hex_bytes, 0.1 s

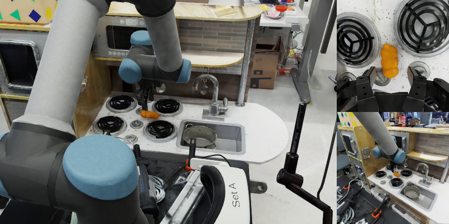R -79 701 1095, 3 99 16, -37 16 -92, 52. Camera 786, 0 56 83, 100 0 0

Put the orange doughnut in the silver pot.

8007F68387F48107E962A
